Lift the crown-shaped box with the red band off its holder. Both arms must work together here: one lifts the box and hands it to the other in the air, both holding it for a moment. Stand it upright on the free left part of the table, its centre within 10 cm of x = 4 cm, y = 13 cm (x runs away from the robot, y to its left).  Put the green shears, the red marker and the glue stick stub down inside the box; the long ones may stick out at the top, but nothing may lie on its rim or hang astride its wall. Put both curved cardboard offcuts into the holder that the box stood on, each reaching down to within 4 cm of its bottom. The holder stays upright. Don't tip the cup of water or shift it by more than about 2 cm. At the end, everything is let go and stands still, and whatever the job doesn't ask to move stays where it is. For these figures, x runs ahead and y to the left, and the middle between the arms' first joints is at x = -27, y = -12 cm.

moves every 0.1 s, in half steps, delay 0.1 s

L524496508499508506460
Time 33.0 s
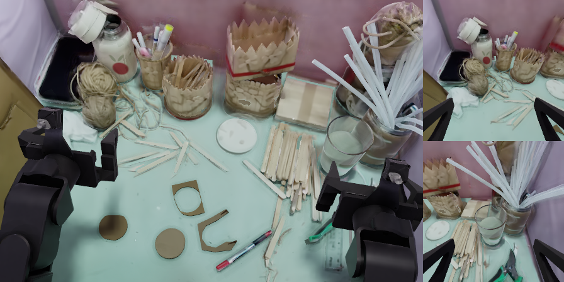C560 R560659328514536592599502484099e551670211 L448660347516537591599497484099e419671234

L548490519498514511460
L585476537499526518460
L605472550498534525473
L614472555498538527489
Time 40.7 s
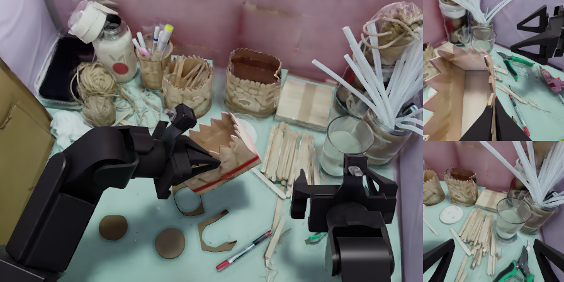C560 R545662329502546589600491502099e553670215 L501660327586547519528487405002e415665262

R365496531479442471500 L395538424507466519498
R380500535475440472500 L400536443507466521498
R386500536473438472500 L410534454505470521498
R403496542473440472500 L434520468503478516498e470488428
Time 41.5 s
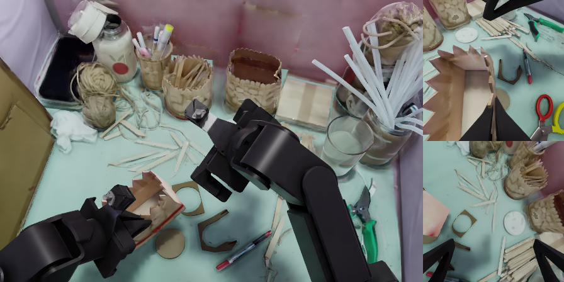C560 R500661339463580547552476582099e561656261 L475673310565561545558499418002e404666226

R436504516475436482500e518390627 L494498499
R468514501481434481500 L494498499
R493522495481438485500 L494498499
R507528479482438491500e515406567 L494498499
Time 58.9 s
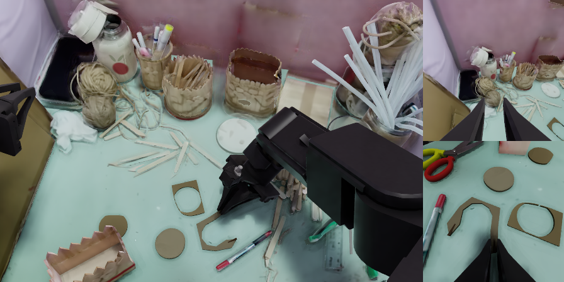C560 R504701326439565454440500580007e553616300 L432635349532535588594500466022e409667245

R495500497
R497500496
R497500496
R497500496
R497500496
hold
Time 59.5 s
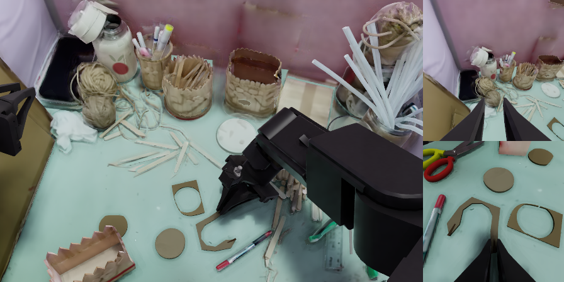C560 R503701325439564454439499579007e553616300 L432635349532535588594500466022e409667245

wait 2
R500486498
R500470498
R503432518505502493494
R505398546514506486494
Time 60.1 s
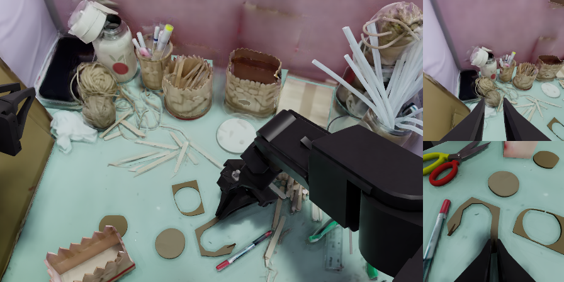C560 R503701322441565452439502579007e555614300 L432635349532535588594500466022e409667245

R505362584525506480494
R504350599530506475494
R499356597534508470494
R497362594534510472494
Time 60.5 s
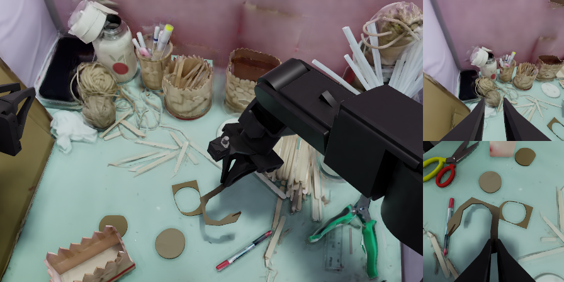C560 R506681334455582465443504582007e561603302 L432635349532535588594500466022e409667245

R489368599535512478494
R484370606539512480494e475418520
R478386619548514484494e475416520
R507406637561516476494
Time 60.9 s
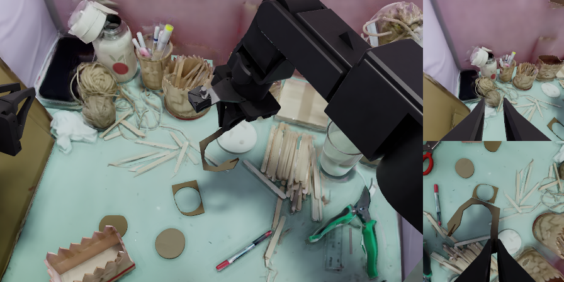C560 R504659351468594490450492586007e562594304 L432635349532535588594500466022e409667245

R528444625562518482494
R534468612565512486494
R544484598566506481494
R564504585563506478494e536516486
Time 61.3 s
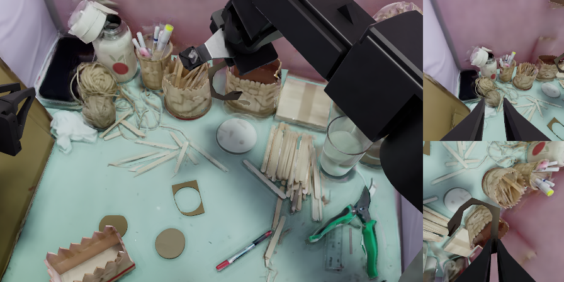C560 R508649377483591539455458579007e561588304 L432635349532535588594500466022e409667245

R570522568553506479494
R566522560549506478494
R546512547536504484494
R531510530521502491494
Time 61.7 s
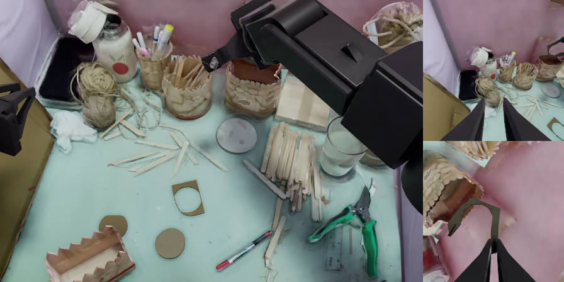C560 R519651392496570572451436559007e566593302 L432635349532535588594500466022e409667245

R523500519511502494494
R524498510503504495494
R524496508501504496494
R522496509
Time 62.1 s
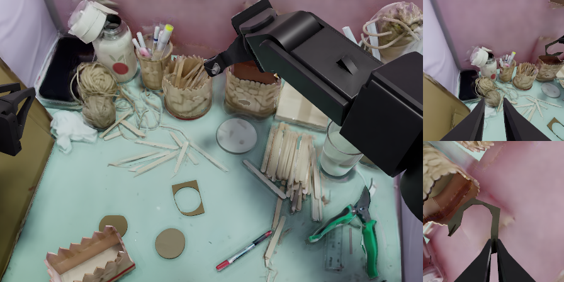C560 R519652394496565576449433554007e566595302 L432635349532535588594500466022e409667245

R522496509
R524496508
R519494507
R513492506
R505492505
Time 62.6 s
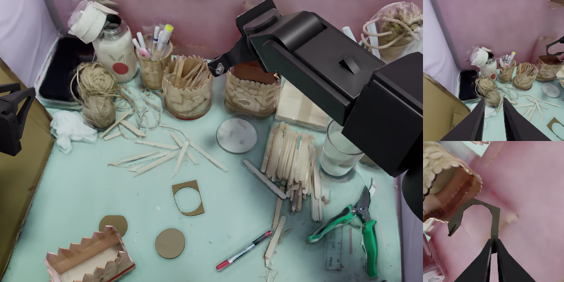C560 R522653394498565576449434555007e567595302 L432635349532535588594500466022e409667245

R501496504
R500494502
R498494502
R496494503
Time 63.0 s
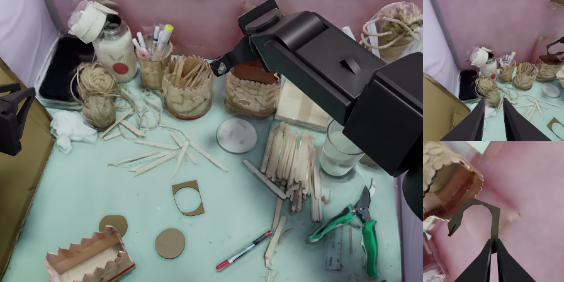C560 R522653395499565576449434555007e567595302 L432635349532535588594500466022e409667245

R496494503
R498494502
R498496500
hold
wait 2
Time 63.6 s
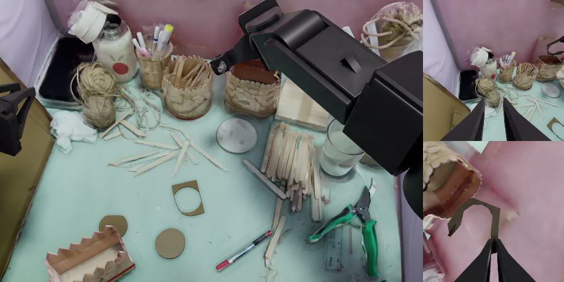C560 R522652395499564576449434555007e567595302 L432635349532535588594500466022e409667245

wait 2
R496510499
R495520497
R495540495
R499558494498502500494
R500578490
R494582489
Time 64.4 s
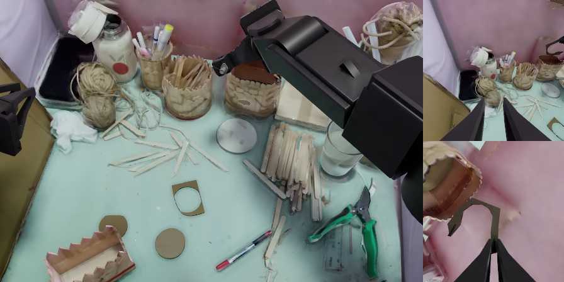C560 R524656396499563578449432554007e566597302 L432635349532535588594500466022e409667245

R490574489
R493570493
R495568493
R496566490
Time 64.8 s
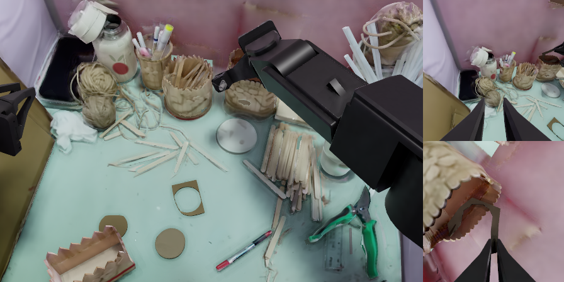C560 R523666396499563578449433554007e563602302 L432635349532535588594500466022e409667245

R494550491
R494540491
R493528491
R491522491
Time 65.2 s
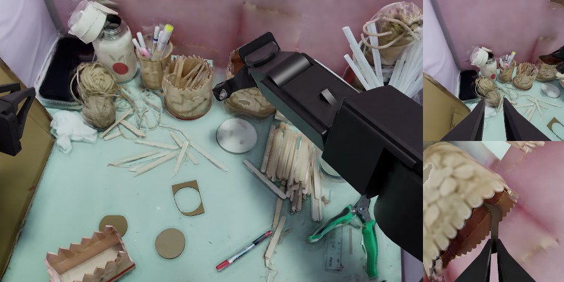C560 R524672396500563577449433554007e561605302 L432635349532535588594500466022e409667245

R491520491
R491518491
R491518491
R491518491
R493516493
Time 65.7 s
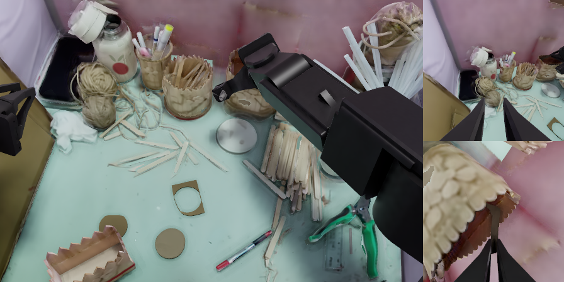C560 R523673395500564577449433555007e561606301 L432635349532535588594500466022e409667245

R495510497
hold
hold
hold
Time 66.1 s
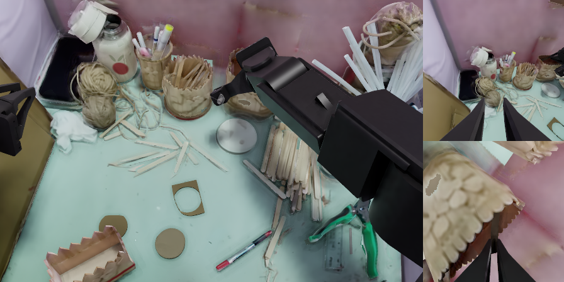C560 R523675395500564577449434555007e560607301 L432635349532535588594500466022e409667245

hold
R500500498500500502514
R500500498500500502508
R500500498500500500506
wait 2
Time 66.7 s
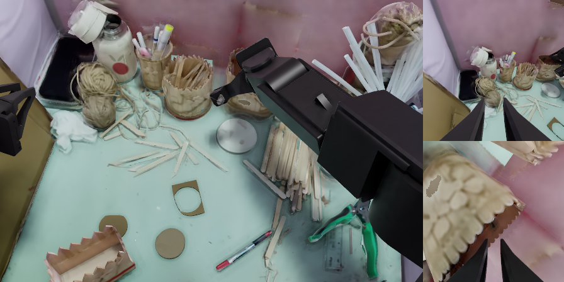C560 R523675395499564577450434555015e560607301 L432635349532535588594500466022e409667245

hold
hold
hold
R500486498
R499474496
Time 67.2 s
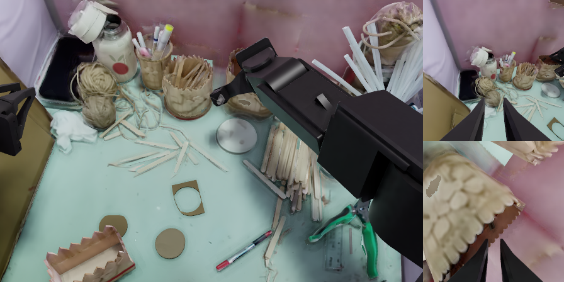C560 R522675394499564577449434555015e560607301 L432635349532535588594500466022e409667245

R490454487496500503500
R495438481490502504500
R462442466471506507500
R431464446453512509500
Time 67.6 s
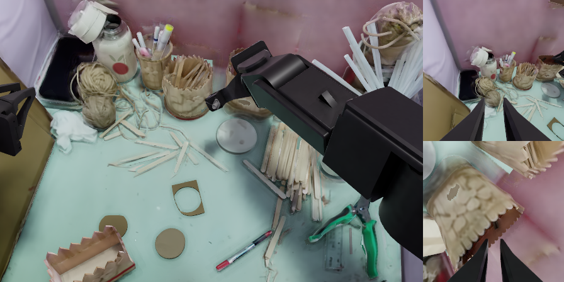C560 R521673388501573569450441563015e562605301 L432635349532535588594500466022e409667245

R416494428448506518500
R412516415446500529500
R457532410448500532500
R486550409449502536500
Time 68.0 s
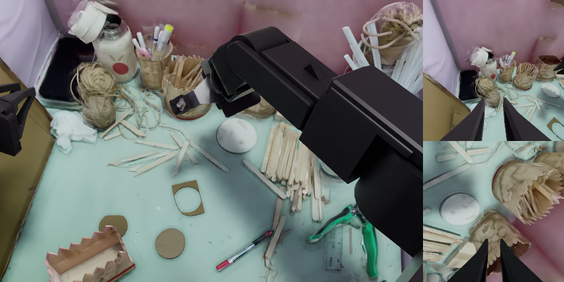C560 R504673371490593536457463582015e558603303 L432635349532535588594500466022e409667245

R487566403448504541500
R488564413452506540500
R473556429457508545500
R464554441457510547500
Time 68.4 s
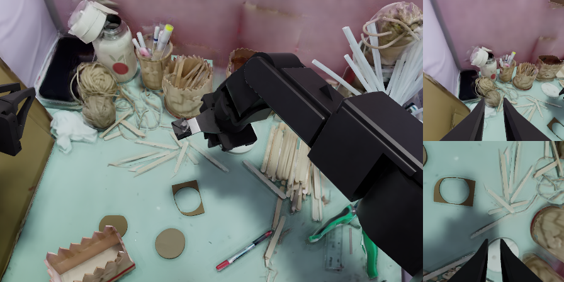C560 R497684351461592503464482592015e560610300 L432635349532535588594500466022e409667245

R467550457462512540500
R473550468469510531500
R470538474477506524500
R481532483486504512500
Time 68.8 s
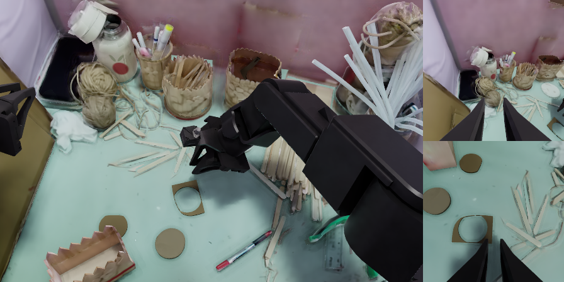C560 R490691342434574484473496596015e557616299 L432635349532535588594500466022e409667245

R497518494492504503500
R504510501
R500504502
hold
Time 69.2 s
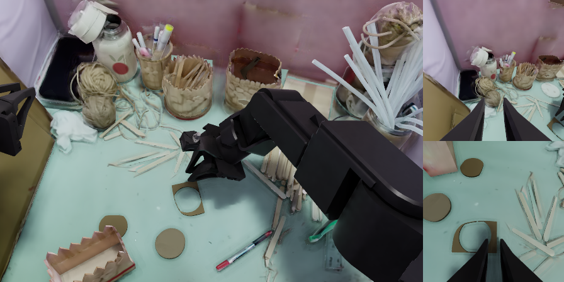C560 R489694340431571482474499597015e554618299 L432635349532535588594500466022e409667245

hold
hold
hold
hold
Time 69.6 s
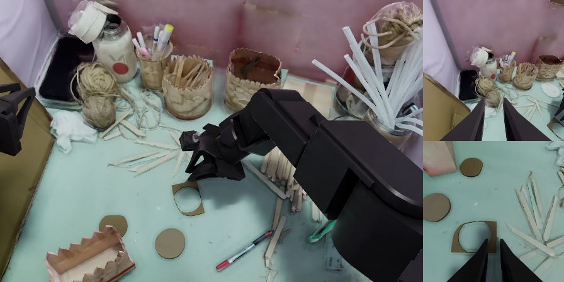C560 R489694341431571483475499597015e553618299 L432635349532535588594500466022e409667245

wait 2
R491508497500500500508
R485518494500500500508
R487528494500500500505
R495534495
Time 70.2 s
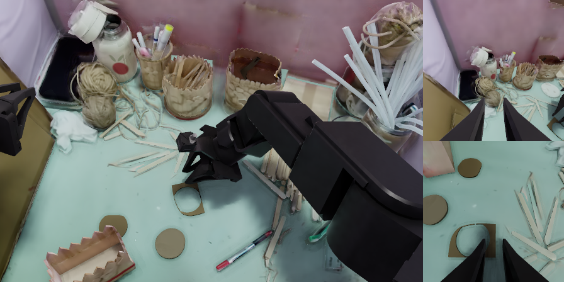C560 R486696340431570483475499597021e551618299 L432635349532535588594500466022e409667245

R508534499
R510530500
R508520499
R506516499
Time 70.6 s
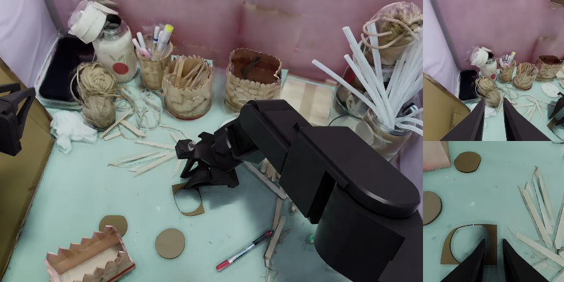C560 R486701340431570483475499597022e547620299 L432635349532535588594500466022e409667245

R504510499
R504508499
R502504498
R502504500
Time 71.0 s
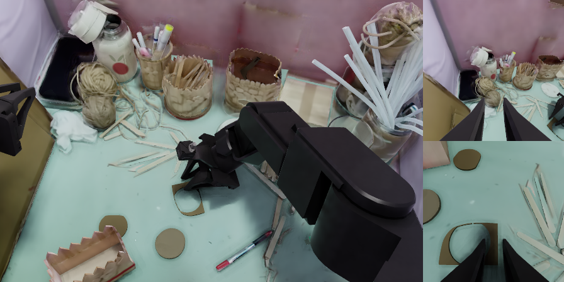C560 R486701340430570482475500597022e546620299 L432635349532535588594500466022e409667245

R502504498
R502504498
R502504500
R502504498
R502504500502500498479
R502502500502500498479
R502502498500498498490
R504504497500500498491
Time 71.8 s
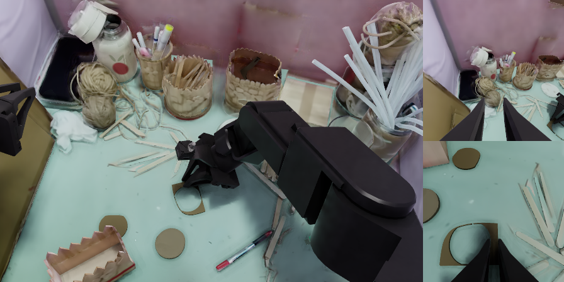C560 R486701340431570483475499597010e546620299 L432635349532535588594500466022e409667245

R502504498500500498491
hold
hold
hold
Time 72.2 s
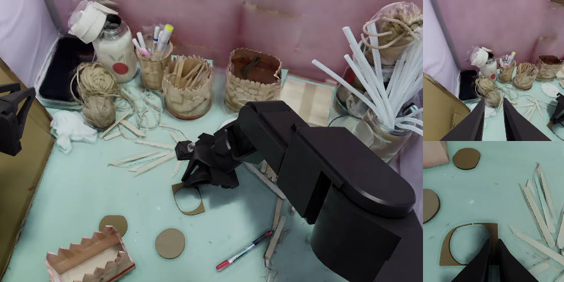C560 R486701340431571483475499597010e547620299 L432635349532535588594500466022e409667245

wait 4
R504488497
R502474500
R505440517508500497491
R515412542513504490491
R524392575523506482491
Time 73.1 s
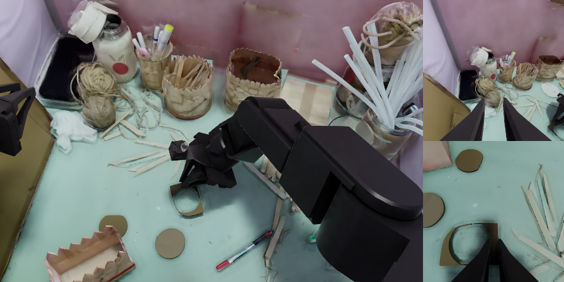C560 R486698339436575482475501597010e549619299 L432635349532535588594500466022e409667245

R523378606532506475491
R518374613536506474491
R517380609538506472491
R506384602545502477491
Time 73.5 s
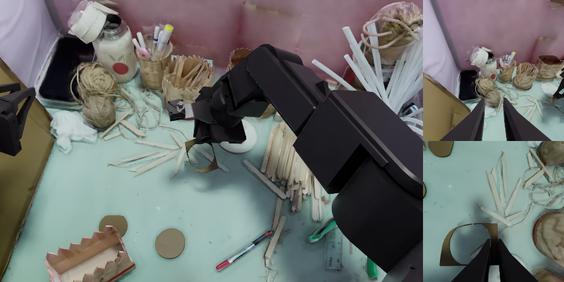C560 R494681357455589501479488597010e554609302 L432635349532535588594500466022e409667245

R490380601551498480491
R506394600560500480491
R524408601562504484491
R564446585553510488491
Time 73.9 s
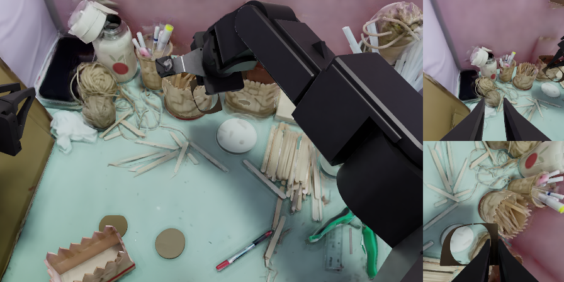C560 R494663377469588535478457588010e555600304 L432635349532535588594500466022e409667245

R610472582544520487491
R624492569535524490491
R606502556527520494491
R570512533515514496491
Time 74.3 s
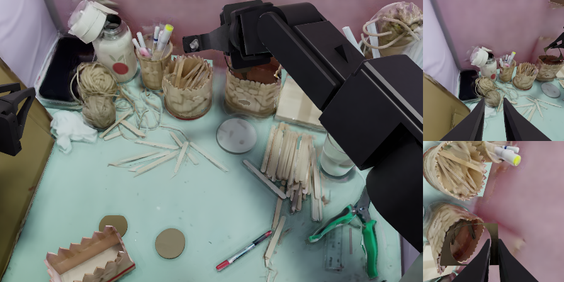C560 R511656393481574564484433573010e561600303 L432635349532535588594500466022e409667245

R554514520510510496491
R541504514506506497491
R533504505
R525502502
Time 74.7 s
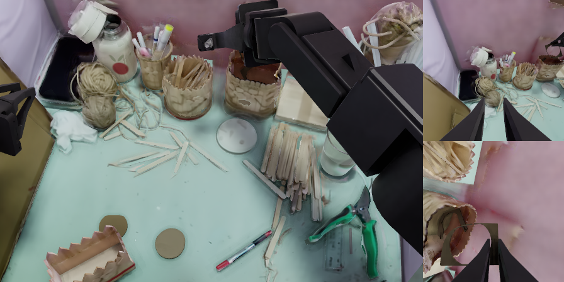C560 R516657397484570570487429569010e563602302 L432635349532535588594500466022e409667245

R521500503
R521500503
R516498501
R512498502
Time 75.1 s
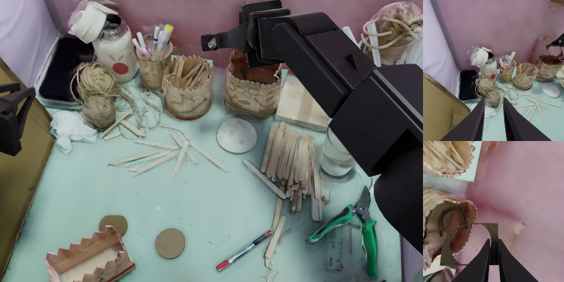C560 R518658397485570570487429569010e564602302 L432635349532535588594500466022e409667245

R504498501
hold
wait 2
R496508499
R494520499
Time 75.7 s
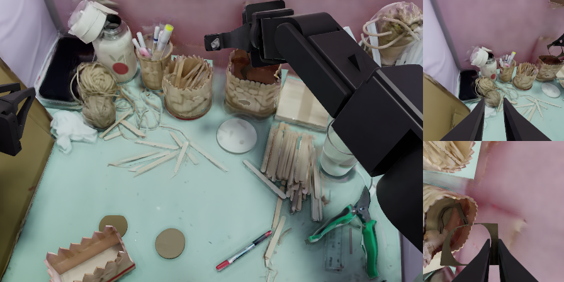C560 R519658397486570570487429569010e564602301 L432635349532535588594500466022e409667245

R491542497500502498491
R493564493
R486574490
R478570491
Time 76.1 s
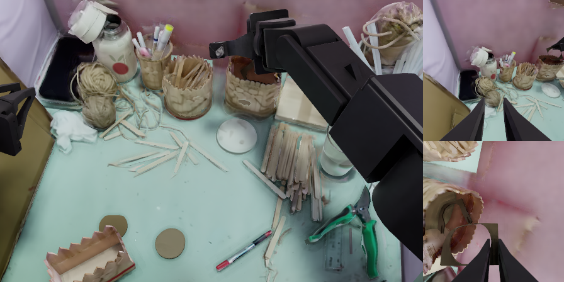C560 R522665398489570571487428568010e563604301 L432635349532535588594500466022e409667245

R483558497
R489552496
R489542496
R487534496
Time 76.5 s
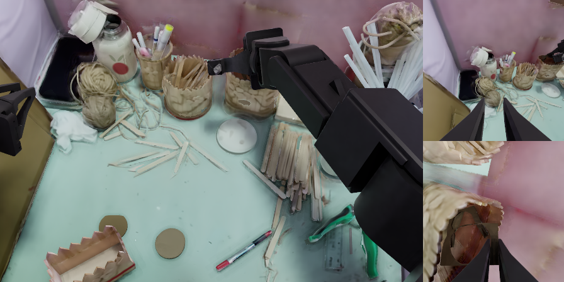C560 R521674397488570571487429569010e559608301 L432635349532535588594500466022e409667245

R483518497
R483508497
R483506497
R483504497
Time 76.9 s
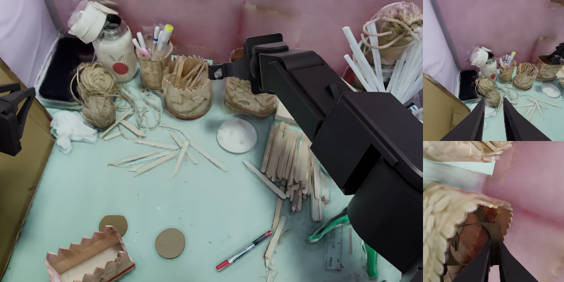C560 R521677397489570570487429569010e557610301 L432635349532535588594500466022e409667245

R483506497
R485504496
R491504497
hold
hold
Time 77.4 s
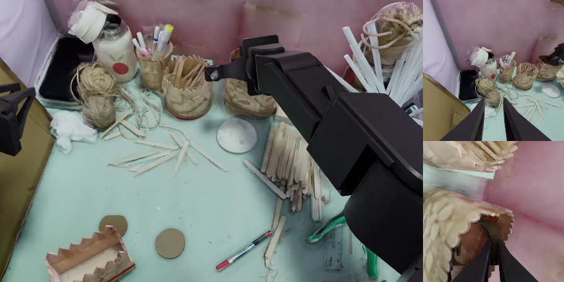C560 R519678397488570570487429569010e556610301 L432635349532535588594500466022e409667245

hold
R500500500500500500514
R498500500500500500508
R500500500500500500506
hold
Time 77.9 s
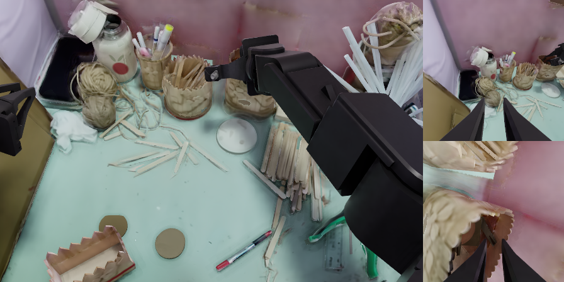C560 R519678397488570570487429569018e556610301 L432635349532535588594500466022e409667245

hold
hold
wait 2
R500486498
R499472496
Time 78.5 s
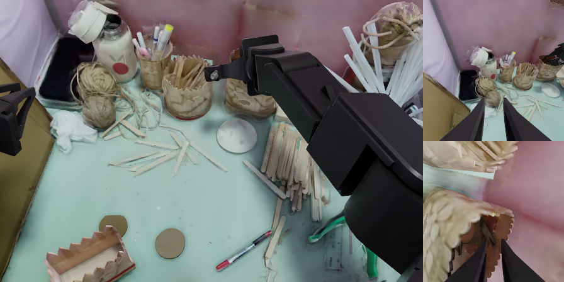C560 R520678397488571570487429569017e557610301 L432635349532535588594500466022e409667245

R497446496501498504500
R502426498503498506500
R524426498506526509500
R529432493508552513500
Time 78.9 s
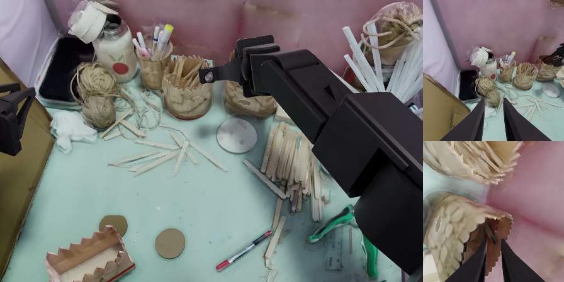C560 R519673394491572568488431571017e560610300 L432635349532535588594500466022e409667245

R513460480507558519500
R503496465501558522500
R510506464501562520500
R510490474503562520500
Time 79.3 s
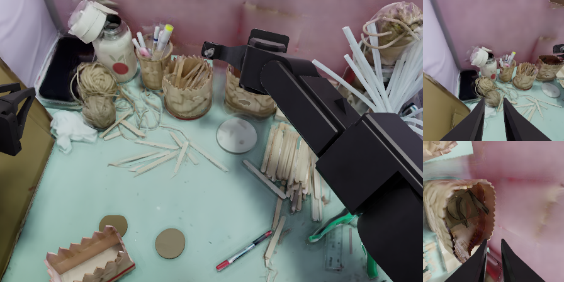C560 R527668390519570569525428565017e563618296 L432635349532535588594500466022e409667245

R495484468505558521500
R498486464505560521500
R517494443507560519500
R531496430509562519500e491566457
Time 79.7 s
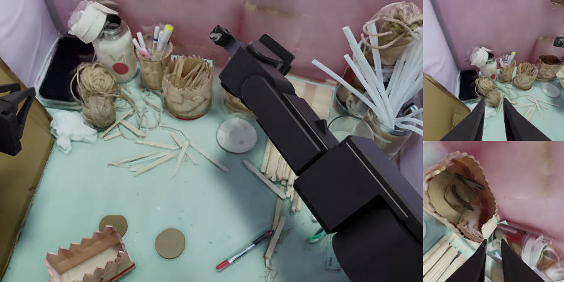C560 R531667382542571557559431542017e559629291 L432635349532535588594500466022e409667245

R540494409513552516500e514574437
R544494396515546518500
R551488391518532513500
R556508378514532526500
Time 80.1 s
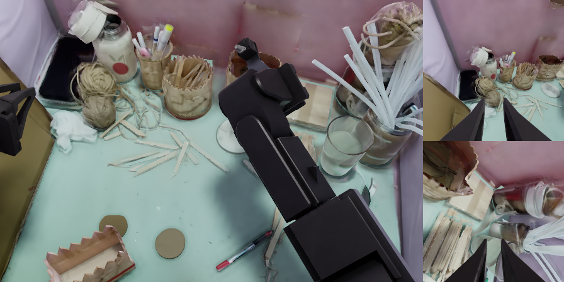C560 R540667364557568546572431512017e557646277 L432635349532535588594500466022e409667245

R546506381522524527500
R553502390527522528500
R562516393525518532500e500552362
R572536389524516535500e496546349
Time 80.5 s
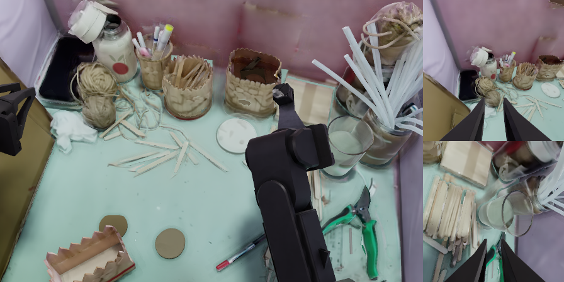C560 R547672341550573545584447493017e550664249 L432635349532535588594500466022e409667245

R559554389526516547500
R553558398528512548500
R564552407523510541500
R563548415520510535500
